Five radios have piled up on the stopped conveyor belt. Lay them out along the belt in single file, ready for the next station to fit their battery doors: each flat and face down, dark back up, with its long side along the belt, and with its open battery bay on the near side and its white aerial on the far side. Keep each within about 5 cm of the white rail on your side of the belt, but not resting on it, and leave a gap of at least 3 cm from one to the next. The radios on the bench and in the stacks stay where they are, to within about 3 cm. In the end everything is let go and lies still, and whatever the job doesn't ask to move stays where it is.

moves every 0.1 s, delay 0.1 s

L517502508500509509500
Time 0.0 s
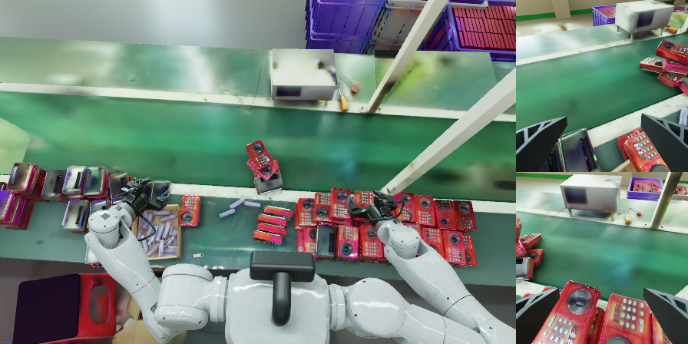C568 R593775340482558580598502520089e630698224 L415776350535558574590499457090e435763242

L534504516501518518500
L545503520501524522500e470486498
L547503520501525523500e461481501
L547505518500526525500
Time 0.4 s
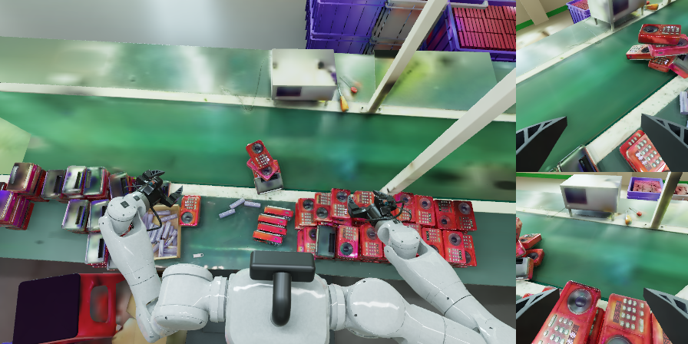C568 R593775340482558580598502520089e630698224 L428777356538565566575521437090e429760244

L547505519500526525500
L547501522502526524500
L547499523502526524500e464475540
L547499522502525524500e467471549
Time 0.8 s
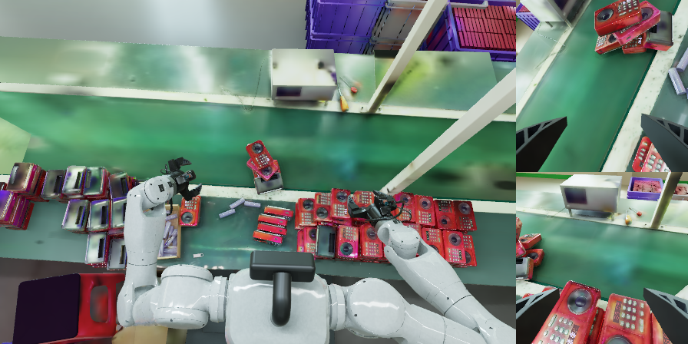C568 R593775340482558580598502520089e630698224 L448780363536576554536541417090e416753254

L544499522502525525500
L545498524502525525500
L545496526503525524500
L547496527503526523500e514483564
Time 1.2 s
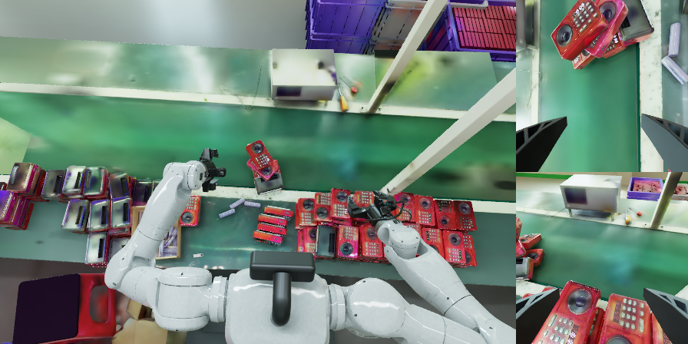C568 R593775340482558580598502520089e630698224 L466782370524586544489548413090e411745275

L549497526503525523500e522481563
L547496527503525524500
L549497527502525523500
L549501528502525522500
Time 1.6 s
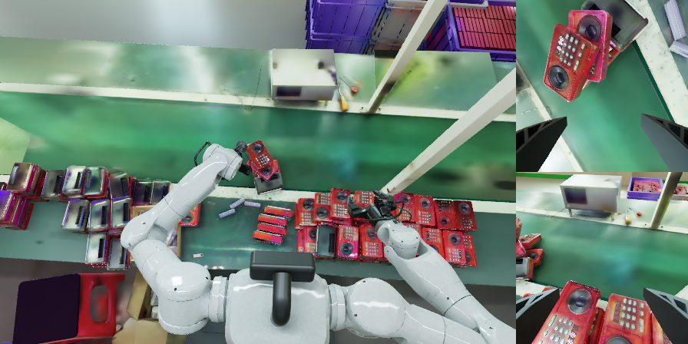C568 R593775340482558580598502520089e630698224 L484784378509591541444539427090e422739298

L548504527502525522500e544477546
L536514525502522520500e537477536
L524519527503519518500
L510513516501509510500
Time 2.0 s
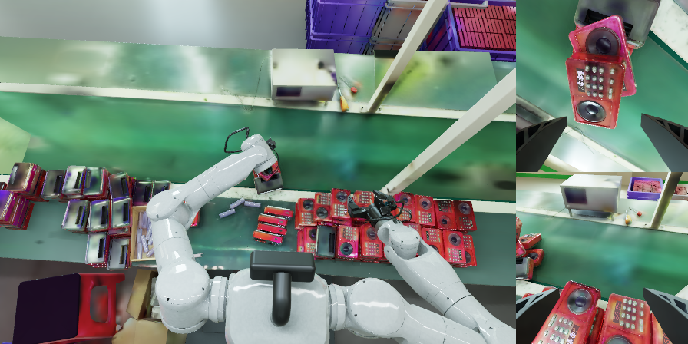C568 R593775340482558580598502520089e630698224 L500788388496590543414519452090e438733313

L506503505500502502500
L501498502
hold
hold
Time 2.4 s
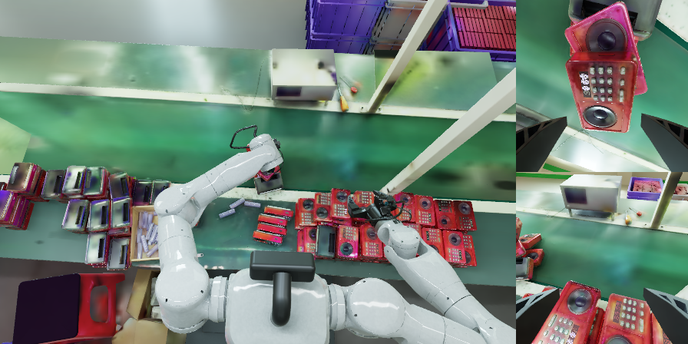C568 R593775340482558580598502520089e630698224 L502791390494590544411515457090e443732315

L499507505500501501500
L498516510
L497519509
L498517507
L499514505e502496503
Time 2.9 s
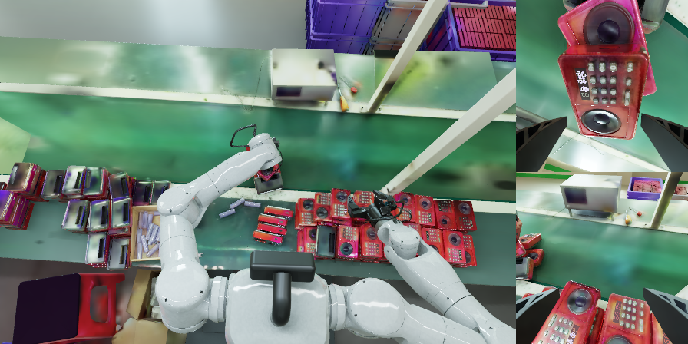C568 R593775340482558580598502520089e630698224 L502796394494589544411515457090e445732315

L499512503e501495503
L498505503
L499501502
hold
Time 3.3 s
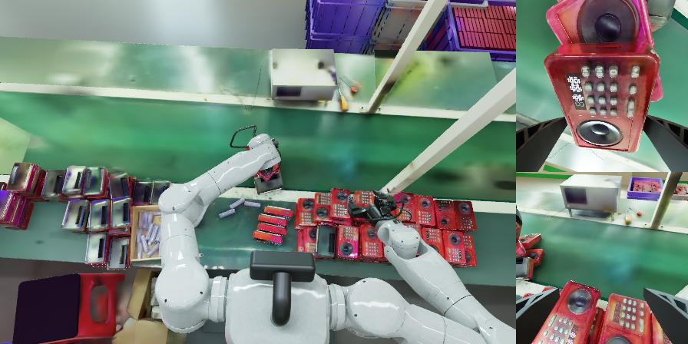C568 R593775340482558580598502520089e630698224 L501799395493590544411514457090e445731316

hold
hold
hold
L500500500500501500460
L500500500500501500460
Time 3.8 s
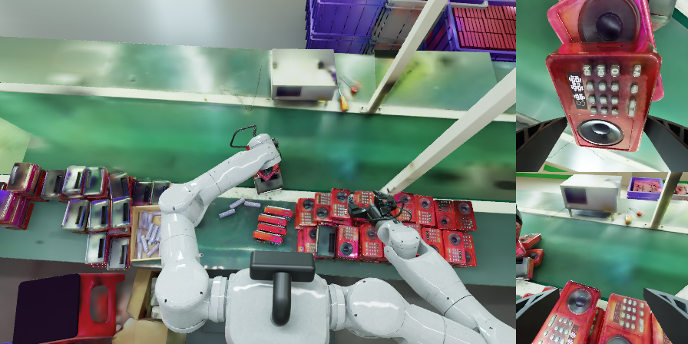C568 R593775340482558580598502520089e630698224 L502799395493590544411514458084e446731316

L500500500500500500460
L499500500500500500460
L499500500500500500460
L500500500500500500460
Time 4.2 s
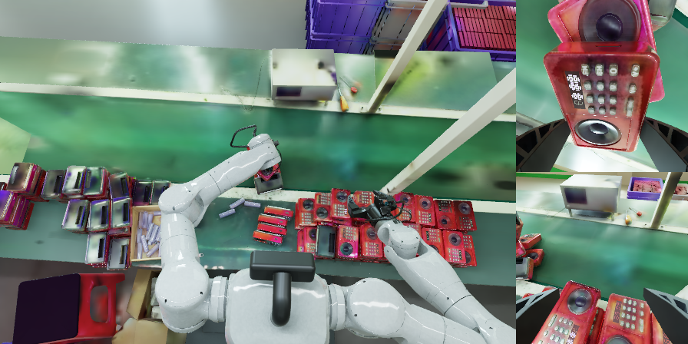C568 R593775340482558580598502520089e630698225 L502799395494590544410514458074e445731316

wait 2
R480499508507492498500 L500489499499500496490
R460498516514485497500 L501477499497500491490
R443501519517479496500 L504474499493500480490
R437502520519477495500 L507479497489500472490
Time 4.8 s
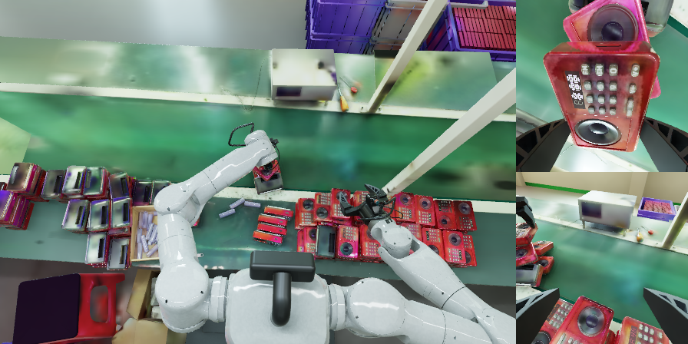C568 R583773345473546584594494534089e632699233 L503795394504592539412521458074e442730315

R434503521519476495500 L507485495488499469490e476500490
R434503521519476495500 L509489493487498468490
R434502522520476494500 L510491492487499469490
R434502522520476494500 L510492492487499469490
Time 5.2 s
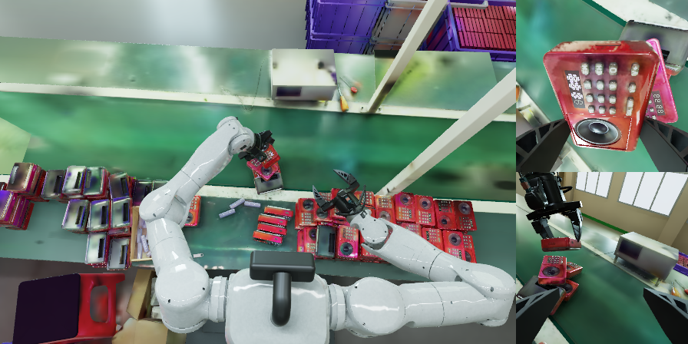C568 R557772356448525582577472558089e633703259 L509788390544587521427549452074e434731312

R435502523521476495500 L512493491486499468490
R435501525521476495500 L512494491486499468490
R444502524517480495500 L513493491486499469490
R452501524514485496500 L515492490486499468490
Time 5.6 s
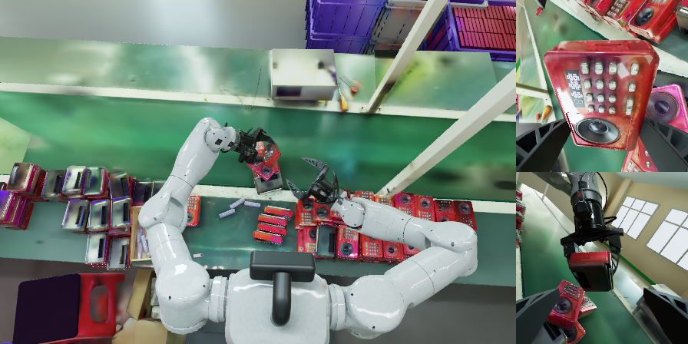C568 R532772366424509565552448568089e624709284 L515784386579561504453565440074e433735309

R474502514507492498500 L509496495492499481490e514512498
R490501505502498500500 L503502499497499495490
R500502500 L503498500
hold
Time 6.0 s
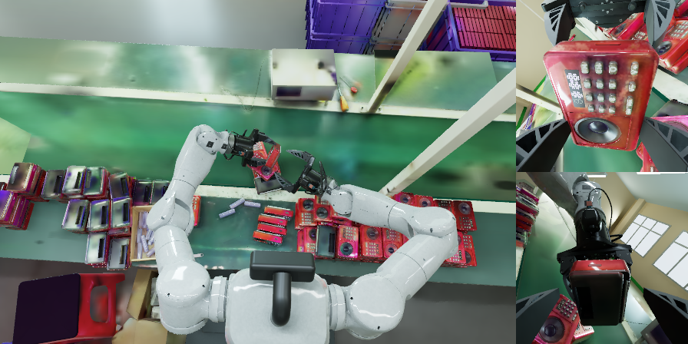C568 R523772371418505557544441568089e617712294 L517782384590544500467566433074e437738309

hold
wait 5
R492500506500500498500
R483499512500501497500
R481497513
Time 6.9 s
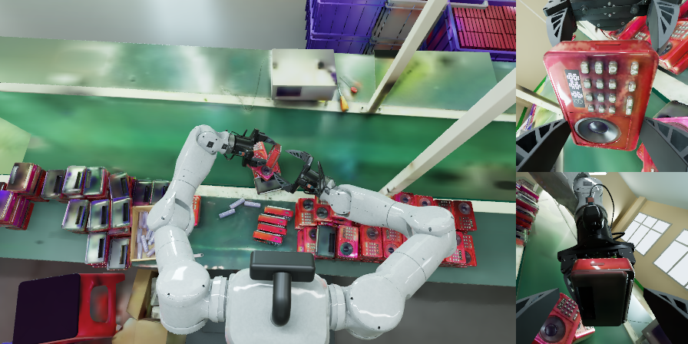C568 R521773372419507558543440568089e616712295 L518782384590543500468566433074e437739308

R484498511
R489500509
R491501507
R495501504
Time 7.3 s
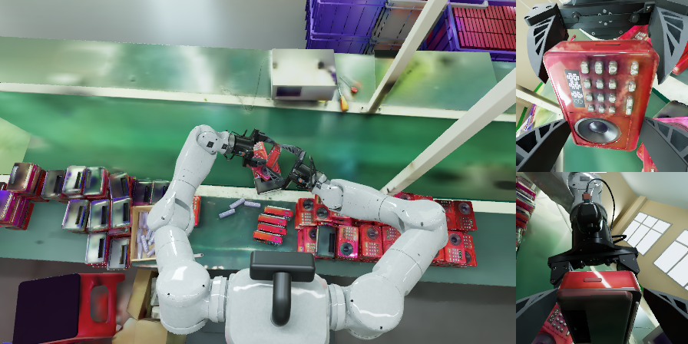C568 R515772377419507558543440567089e612713299 L518782384590543500468566433074e437739308

R499501502
hold
hold
hold
R500501500500500500460
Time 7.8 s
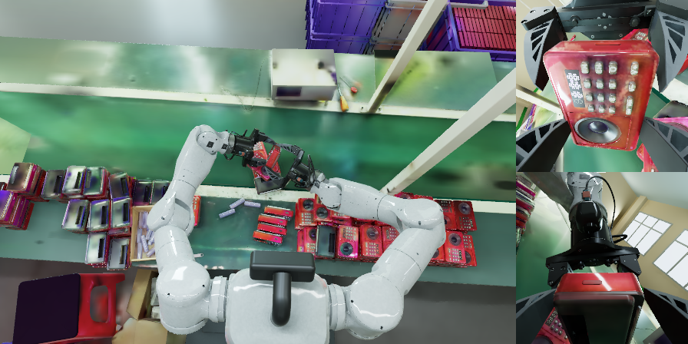C568 R515772377419507558543440567089e611713300 L518782384590543500468566433074e437739308

R500500500500500500460
R500500500500500500460
R501499501500500500460
R501499501500500500460
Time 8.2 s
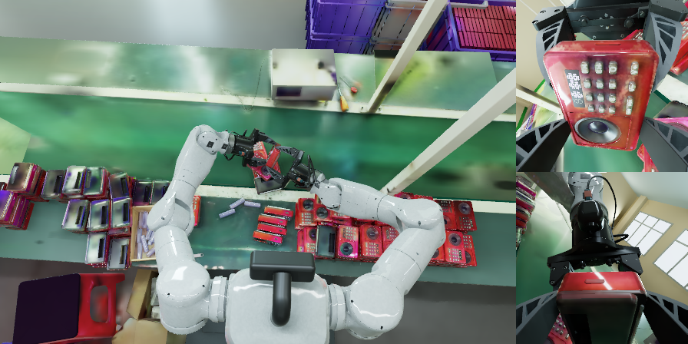C568 R515773377419507558543440567073e611714300 L518782384590543500468566432074e437739308

R500499501500500500460
L500500500500500500517
L500500500500500500517
R501500500 L484492499502499500515
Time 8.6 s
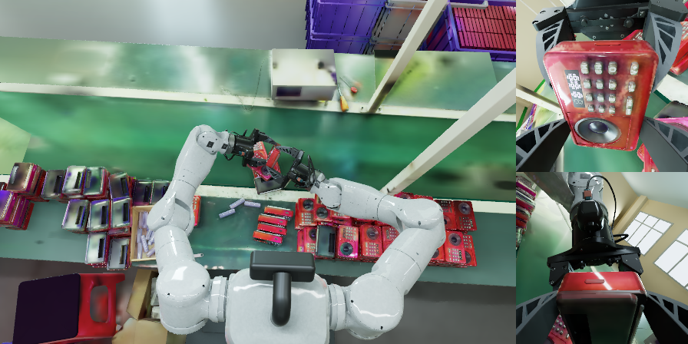C568 R515773377419507558543440567073e611713300 L518782384590543500468567433081e436739308

L469485499503498499500
R519508508494502490490 L453486495513492497500
R537517515488503479490 L449489488522488494500
R553518519486504473490 L445500475524486493500
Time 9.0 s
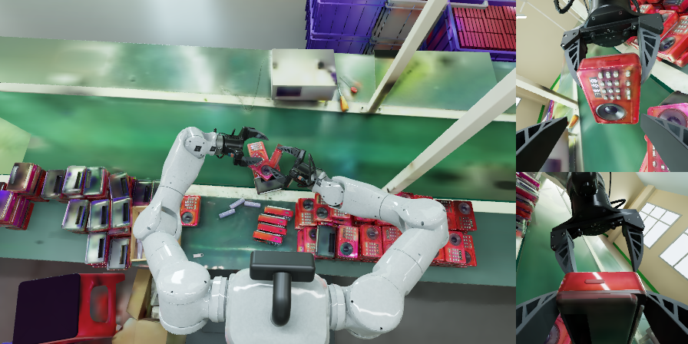C568 R519776379421520558537441571073e612710299 L507774384592537512476578442089e426740299

R556521516484505471490 L446505471523486493500
R558523513484505470490 L448508467523487494500
R557523511484504470490 L450508468523486493500e492516431
R557527508484505470490 L451507468522486492500e502515438
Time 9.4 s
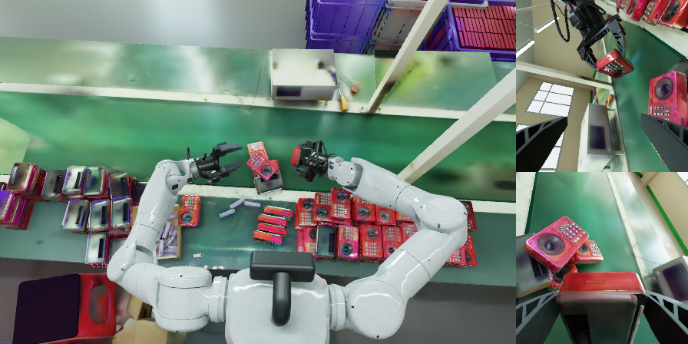C568 R543787383443564551519449584073e615698298 L486772376590515540496596473089e412746273

R555528506484505470490 L452506469522486492500
R554531501483504470490 L471506481512492495500
R554532501483504469490 L490508493501497498500
R551537496483504468490 Le486487504
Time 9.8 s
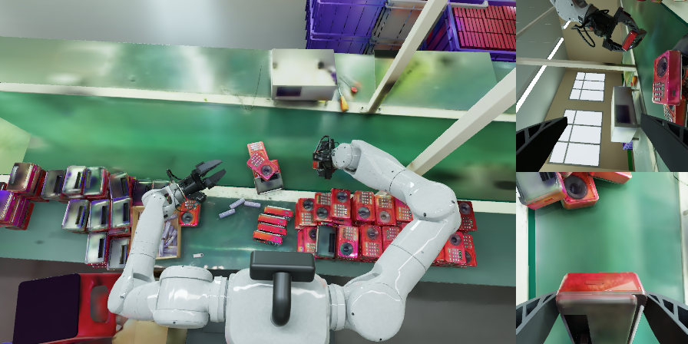C568 R567799383480592532507468595073e606693305 L471773368584496554508600497089e412750256

R548541492483504469490 Le482483505
R537544485484503472490 L499502499
R528542483486503474490
R513535485489502481490
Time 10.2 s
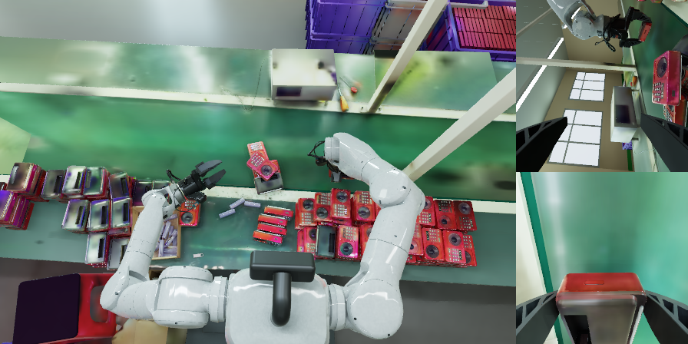C568 R585814378521598507505491599072e589700316 L471773368584495554508600496089e409747257

R505527489493501488490 Le487486505
R502519496498500494490 Le486485506
R501516498 L499502499
R501508499
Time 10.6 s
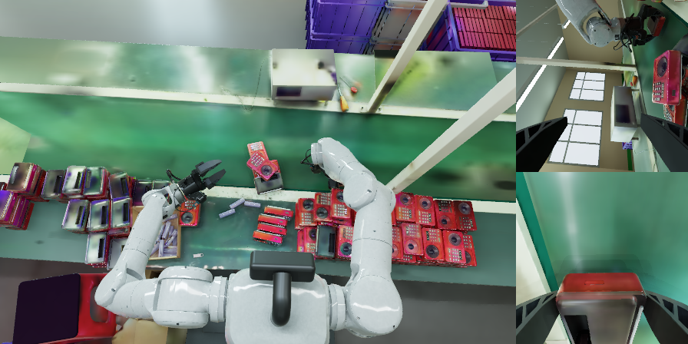C568 R587824374535594498506499600072e577712318 L471773368584496554508600496089e407744259

R500503499
hold
hold
hold
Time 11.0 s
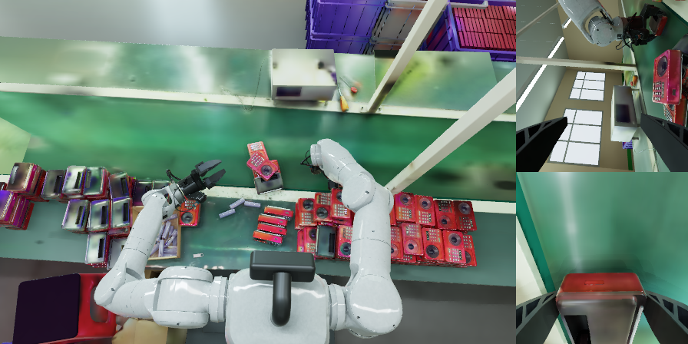C568 R587826374535594499506499600072e576713318 L471773368584495554508600496089e406744259

hold
hold
hold
hold
R500501500500500500517
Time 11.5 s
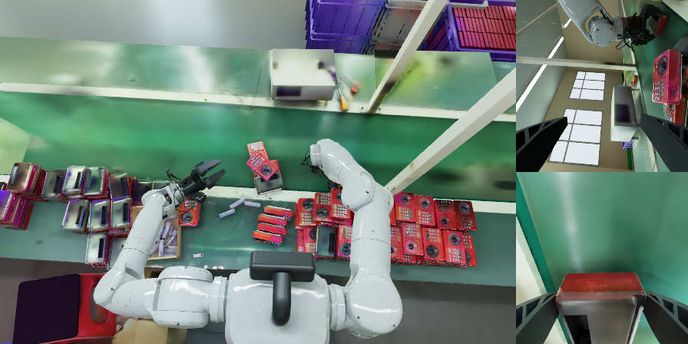C568 R587826374535594499506499600072e576713318 L471773368584495554508600496089e406744259

R500501500500500500517
R494483501500500501516
R487466501
R475454512504506510500
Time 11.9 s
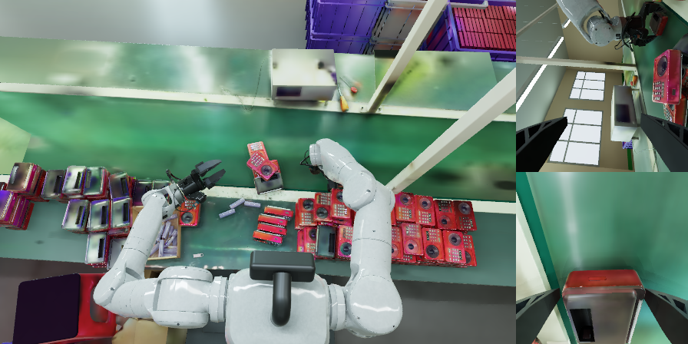C568 R586822374535594499506499600089e577710318 L471773368584495554508600496089e406744259

R466456518507511518500
R458459516509513521500
R450464509509512522500
R444471502508511522500
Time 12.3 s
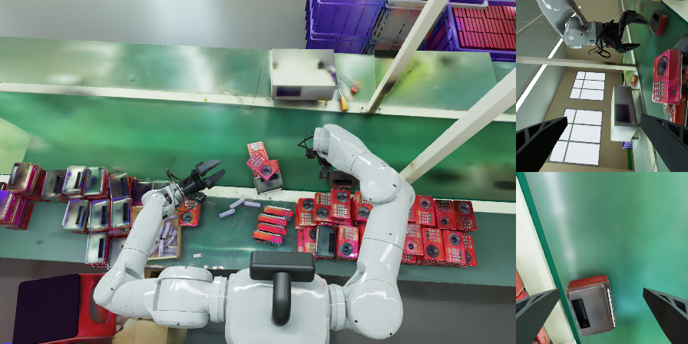C568 R571805380513599506521491597089e585697317 L471773368584495554508600496089e406744259

R443473500508512521500
R440477496508512522500
R439480495509512522500
R439487490508512522500
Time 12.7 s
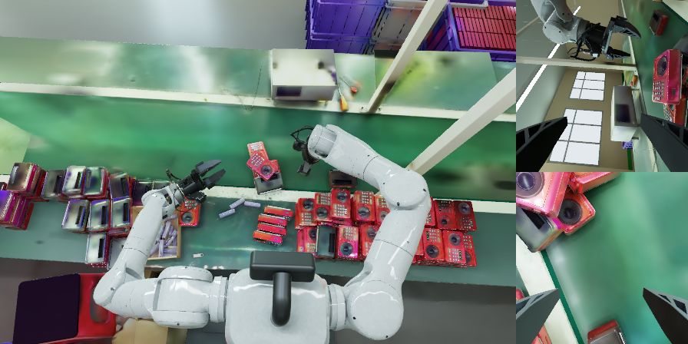C568 R548795382486597521541487590089e595696313 L471773368584495554508600496089e406744259

R438490487507511522500
R439497484507511522500
R440503482508511522500e505530493
R454516483506509517500e499529495
